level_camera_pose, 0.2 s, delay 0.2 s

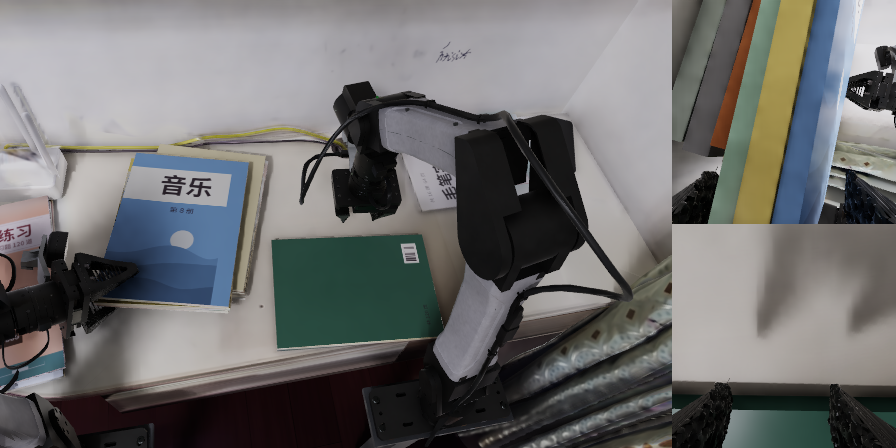R 121 702 457, 0 100 6, 99 -1 12, 50. L -222 688 305, 78 36 52, 29 -93 21, 62. Camera 746, 10 85 52, 99 -12 0
R530675364500600506599499512050 L444672326578536552529407521062

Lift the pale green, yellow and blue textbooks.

R528681364500600505599499511050 L444672326578536552530407521062
